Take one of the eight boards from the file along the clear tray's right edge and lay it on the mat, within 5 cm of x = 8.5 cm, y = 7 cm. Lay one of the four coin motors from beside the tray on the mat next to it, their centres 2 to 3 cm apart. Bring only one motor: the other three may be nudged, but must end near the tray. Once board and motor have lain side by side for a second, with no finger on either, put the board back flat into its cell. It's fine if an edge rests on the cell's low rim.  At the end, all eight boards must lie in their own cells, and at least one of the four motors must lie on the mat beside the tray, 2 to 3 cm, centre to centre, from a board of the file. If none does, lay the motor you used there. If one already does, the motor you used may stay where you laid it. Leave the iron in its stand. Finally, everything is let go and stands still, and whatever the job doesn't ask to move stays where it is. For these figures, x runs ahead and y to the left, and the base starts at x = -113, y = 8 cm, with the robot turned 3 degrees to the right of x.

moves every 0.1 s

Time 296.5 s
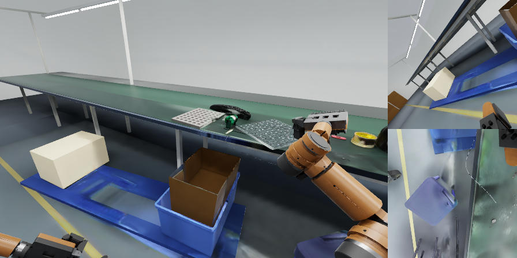C523 R631592426513599507405514473030e619607329 L375677370473538588596507527151e358640279 E500523

R511501491498502503500
R511501491498502503500
R511501492498502503500
R511501492498502503500
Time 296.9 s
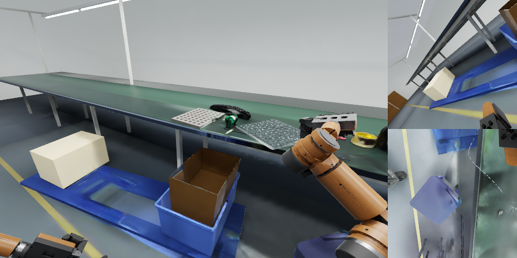C523 R636593422509600503403509475030e620608329 L375677370473538588596507527151e358640279 E500523

R508501494e509499501
R508501494499501502500e510500500
R511501492498502503500
R511502492499502504500
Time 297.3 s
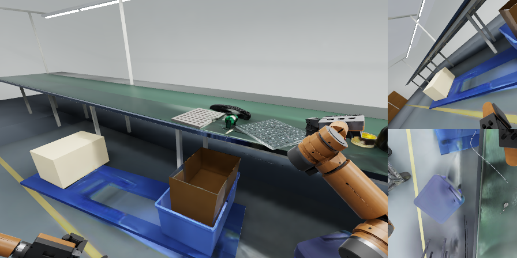C523 R640594419504600501403504477030e623607329 L375677370473538588596507527151e358640279 E500523

R511502492499502503500
R511502491498502503500
R510502492498501503500
R505501496
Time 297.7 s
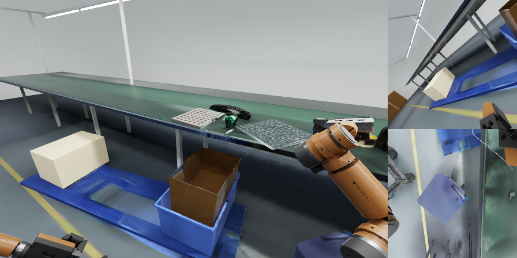C523 R644595415500600498402500479030e625608329 L375677370473538588596507527151e358640279 E500523

R505501496499501502500
R508502494498502503500e509497502
R508502495499502503500e511496502
R507501495499502502500
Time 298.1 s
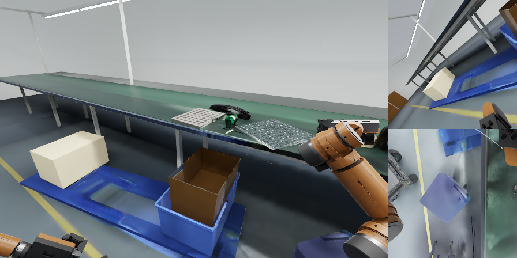C523 R647596413496600496402496482030e628607329 L375677370473538588596507527151e358640279 E500523

R506502495499501502500
R505501496499501502500
R505501496
R505501497499501502500
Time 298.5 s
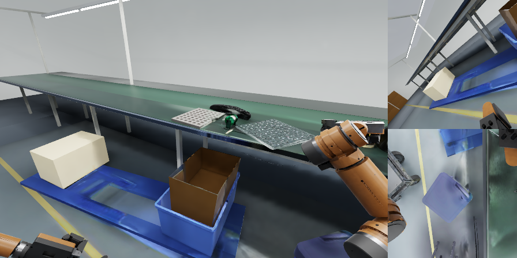C523 R649596411494600495402493483030e629607329 L375677370473538588596507527151e358640279 E500523

R504501497e508497501
R503501498e509497501
R504501498499501501500
R503502498
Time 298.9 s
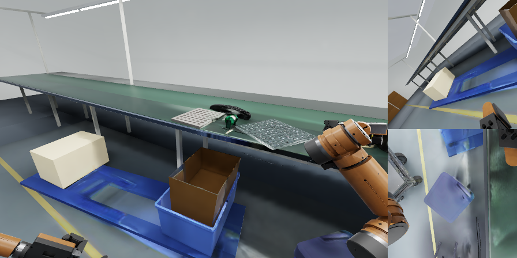C523 R650597410491599493402491485030e631606330 L375677370473538588596507527151e358640279 E500523

R502501498
R502501498
R502501498499501501500
R502502498
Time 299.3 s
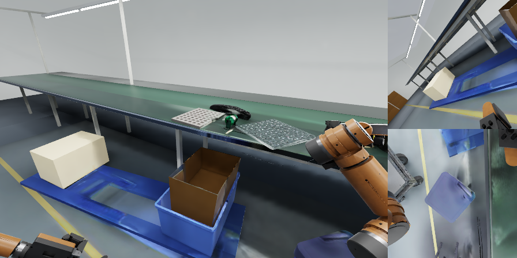C523 R651598410491599493402490485030e632606330 L375677370473538588596507527151e358640279 E500523

R502501499e509498500
R502501499e509498500
R503500499
R502501499500500501500
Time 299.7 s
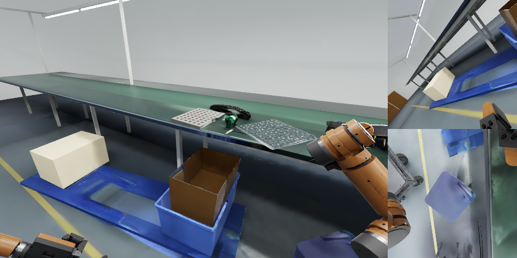C523 R652598409490599493402489486030e634606329 L375677370473538588596507527151e358640279 E500523

R502501498
R501501498499501501500
R501501499
R502500499
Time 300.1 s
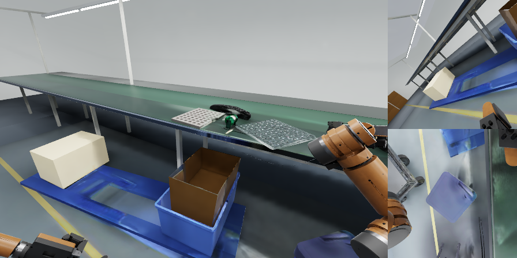C523 R652599409489599492402488487030e634606330 L375677370473538588596507527151e358640279 E500523

R502501499
hold
Re506498500
Re505497501
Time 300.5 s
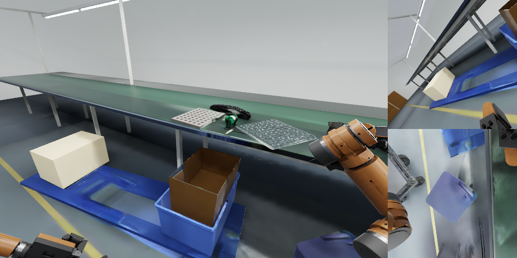C523 R653599408489599492402488487030e635606329 L375677370473538588596507527151e358640279 E500523

hold
hold
hold
hold
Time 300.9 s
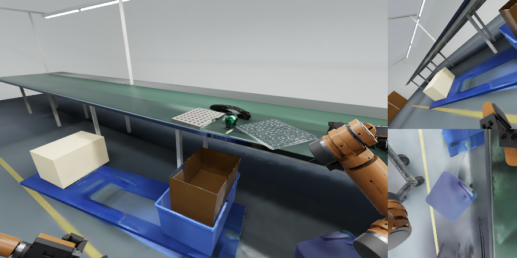C523 R653599408489599492402488487030e635606329 L375677370473538588596507527151e358640279 E500523

hold
hold
R501502500
R501504500
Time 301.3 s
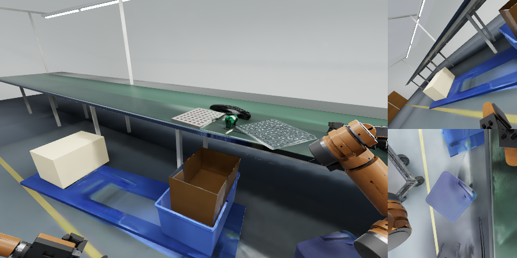C523 R653600408489599492402488487030e636606329 L375677370473538588596507527151e358640280 E500523

R500503500
R499501501
R496500503
R494500505
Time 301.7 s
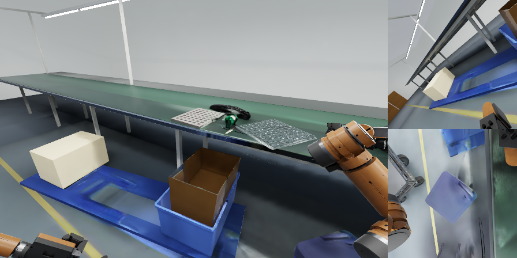C523 R652600409489599492402488487030e635606329 L375677370473538588596507527151e358640280 E500523

R492500506
R491500507
R494499505
R494499504
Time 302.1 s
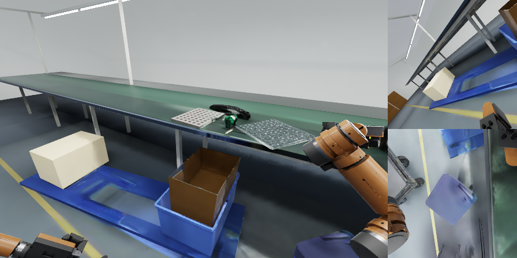C523 R649600412489599492402488487030e633605330 L375677370473538588596507527151e358640279 E500523

R493500505
R494500505e501494503
R494499505e502494503
R497499503
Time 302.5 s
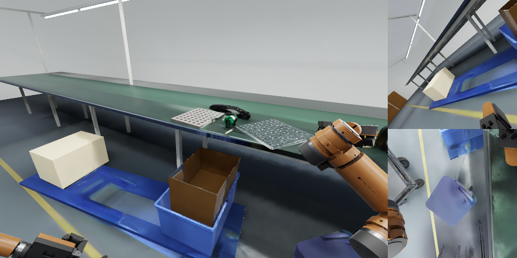C523 R646600414489599492402488487030e632603331 L375677370473538588596507527151e358640279 E500523

R497500503
R496500503
R496499503
R496499503
